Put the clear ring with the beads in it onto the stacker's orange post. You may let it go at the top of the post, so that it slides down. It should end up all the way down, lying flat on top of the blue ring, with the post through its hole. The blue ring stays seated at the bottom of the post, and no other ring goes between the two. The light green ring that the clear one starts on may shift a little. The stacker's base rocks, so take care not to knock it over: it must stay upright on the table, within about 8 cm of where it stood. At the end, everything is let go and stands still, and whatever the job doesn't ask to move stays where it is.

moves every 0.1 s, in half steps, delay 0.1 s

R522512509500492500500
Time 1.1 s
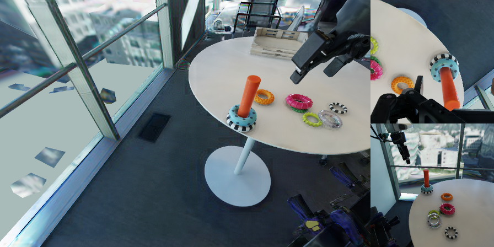C548 R564558334490598516406496466087e648463236

R541522518500484500500
R577540534500472500500
R603554546500464500500
R624566555500456500500
R633574557500450500500
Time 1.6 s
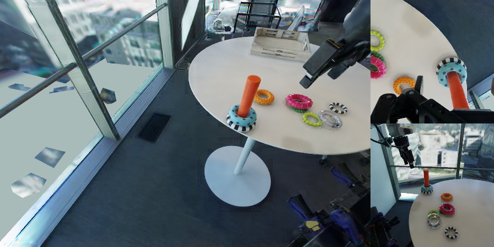C548 R574564339489598514411496455087e649463237

R635578559502448500500
R633582559502446500500
R631586560502446500500
R630590562502446498500
R626596563502446498500
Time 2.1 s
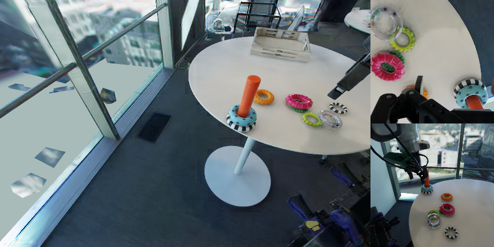C548 R602581350485598509432496427087e651462247

R622600565502446498500
R614608564500446498500
R608612567500446498500
R588614567500456498500
R571616565502464498500
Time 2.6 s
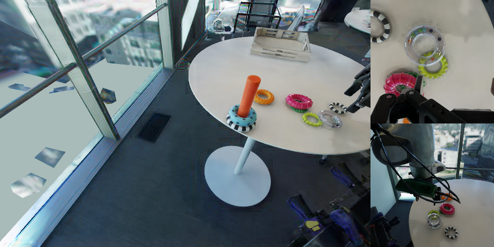C548 R625600358483598503458496409087e646463264

R543604554502476498500
R524590545501486496500
R510558535502492498500
R499530529502494498500
R494508525
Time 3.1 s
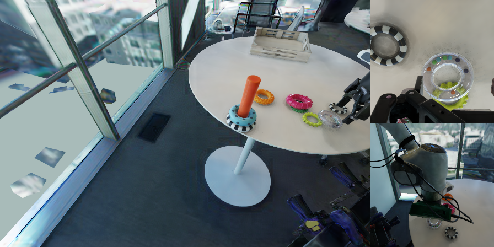C548 R632615362484599501466495406087e637467280

R493496521
R495494517505498503500
R494494515
R496496511
R497498509
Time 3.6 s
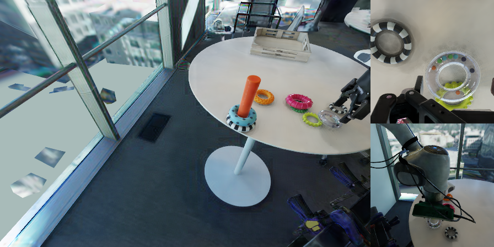C548 R631615365484599502467496406087e636468282

R499500504
hold
hold
hold
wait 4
R496510501500500498500
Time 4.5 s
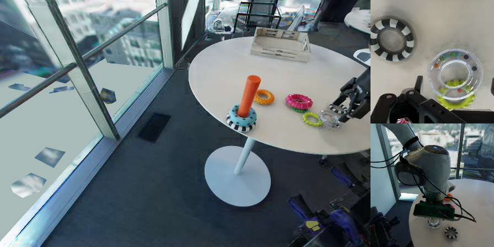C548 R631615365484599502468497405087e635468283

R490522502
R488534502
R490544502
R496546501
R500544502
R502536502
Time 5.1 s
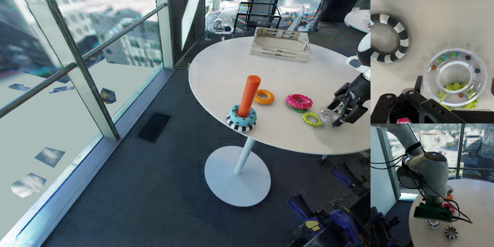C548 R628621365484599502468497405087e633470287

R502528502
R500516502
R500506502
hold
R501498504
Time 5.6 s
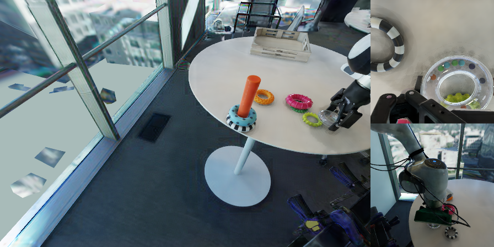C548 R628626364485599501468496405087e631472291

R502498502
R502498502
hold
hold
hold
hold
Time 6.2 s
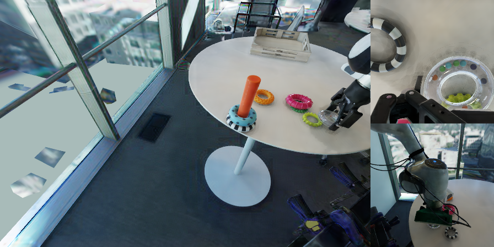C548 R629626365484599502468497405087e631473291

hold
R498498500500500498465
R500498500500500498465
R500498500500500498468
R500498498500500498468
R491480497500500498468
R483464497
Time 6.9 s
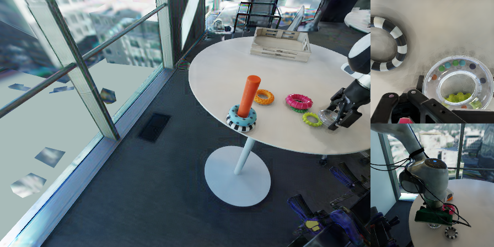C548 R628626365485599502468497405084e631472290

R461430496
R440400492
R412372484498504498490
R397356474495504497490
R385352468495504495490
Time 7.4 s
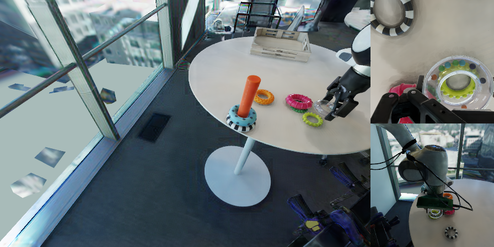C548 R619613368488599503469500405084e633468283

R385354466495504495490
R384360470495504493490
R385366476494504491490
R379376481494504489490
R376384486494504487490
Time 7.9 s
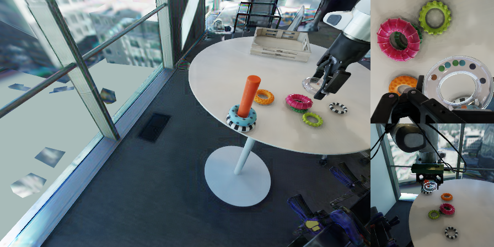C548 R595588365491600503469500405084e639463268

R370398489493504485490
R365408494493504483490
R358430499493506483490
R351452506495506483490
R360498513495506485490
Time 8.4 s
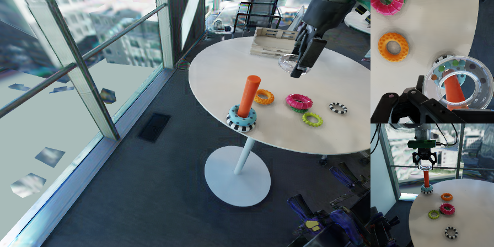C548 R568568362494600502469500405084e635463266

R373534517496504487490
R414560518496504488490
R448570517496504488490
R476550516497506492490
R490528514499506496490
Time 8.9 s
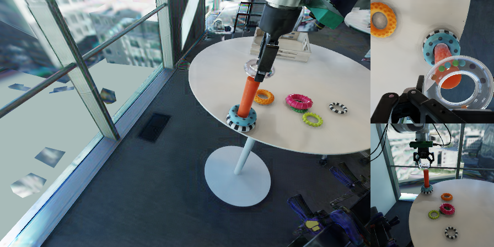C548 R548573363499600500470500405084e623467274

R496508511500506498490
R497496507
R499496506
R501498504
hold
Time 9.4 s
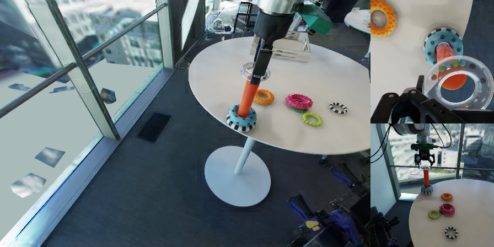C548 R547575364499600501468500405084e620469276

hold
hold
hold
hold
hold
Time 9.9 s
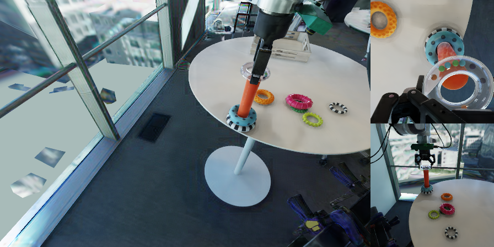C548 R547576364499600500467500406084e620469276

hold
hold
hold
hold
hold
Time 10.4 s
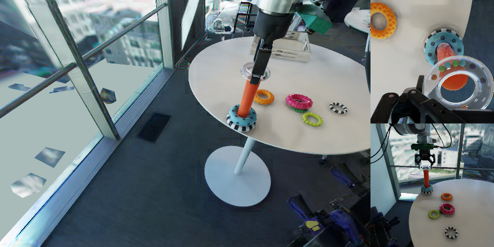C548 R547576364500600500467500406084e620469277

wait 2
R503504504
R503508506
R503518506
R501528504
R499538504
R497544505
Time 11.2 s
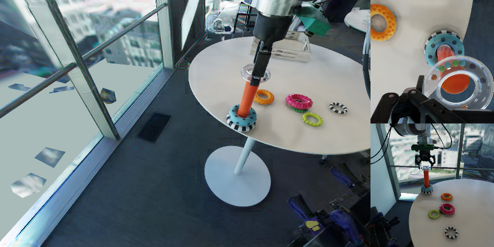C548 R548578364501600499467499406084e619470278

R497550505
R496554503
R498554500
R500550498
R499534496
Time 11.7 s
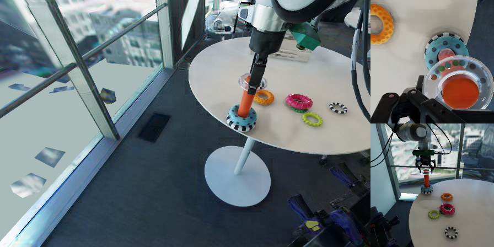C548 R548586365503600499467500406084e616471280

R497520496503498506490
R495510497503498506490
R495504497503498506490
R495504497503498506490
R495504497503498506490
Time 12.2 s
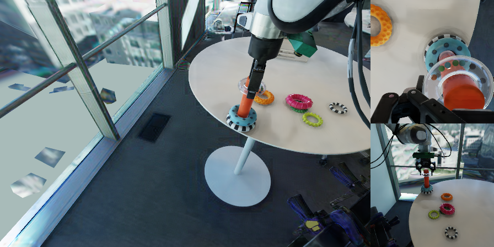C548 R548589365503600499467500406084e615472280

R497504494
R499502494
R501498494
R501494496
R504492497
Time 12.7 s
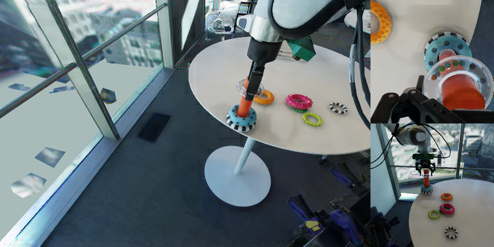C548 R547590365501600501467501406084e615472280

R504494499
R504496499
hold
hold
hold
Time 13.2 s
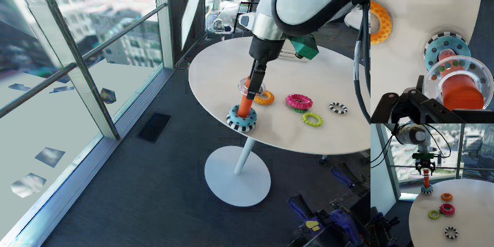C548 R548589364500600500467501405084e616471280

hold
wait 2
R498500502500500500514
hold
R498498502
hold
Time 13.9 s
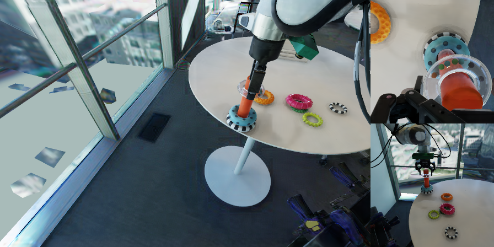C548 R548589364500600500468500405087e617471280

R498480502
R498462502
R500432502
R502410500
R502402500
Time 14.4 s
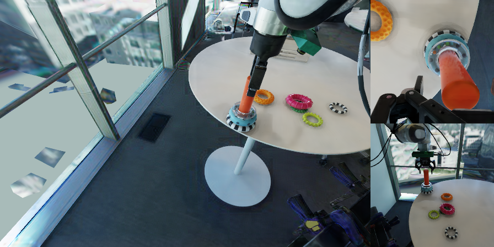C548 R547583364499600501468501405087e618470278

R504404499
R506436499
R506466501
R507490503497500494500
R507500503497500492500
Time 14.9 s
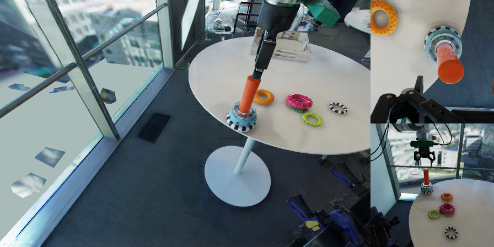C548 R547571364497600501468500405087e622468275

R505502505499500492500
R503500506499500494500
R501500508
R502502510
R502502510
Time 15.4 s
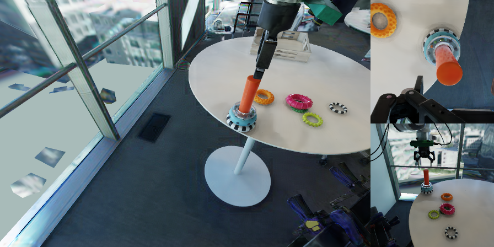C548 R548571363499600500468499405087e622468275

R501504506
hold
hold
hold
hold
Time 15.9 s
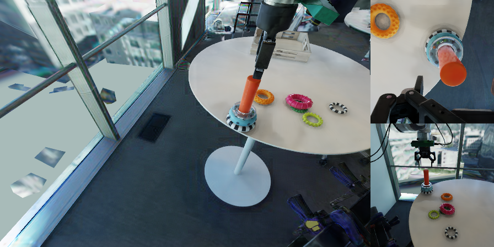C548 R548572365500600500468500405087e621468276

hold
hold
hold
hold
hold
hold
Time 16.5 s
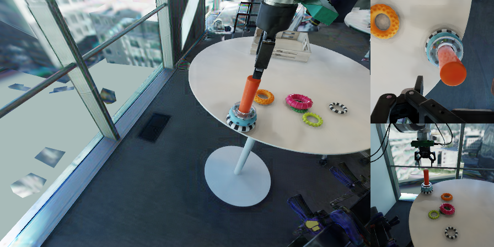C548 R548572365500600500468500405087e621468276

hold
hold
hold
hold
hold
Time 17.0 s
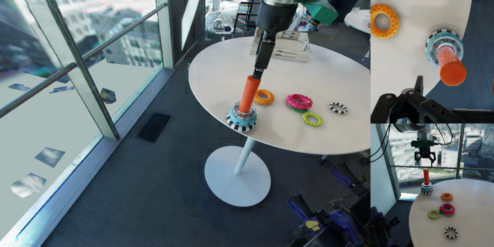C548 R548572365500600500468500405087e621468276

hold
hold
hold
hold
hold
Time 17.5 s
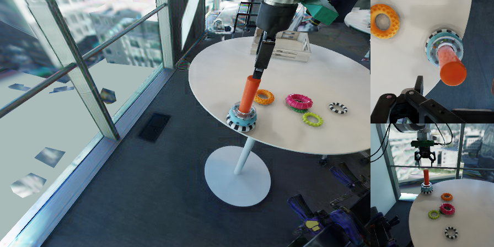C548 R548572365500600500468500405087e621468276

done
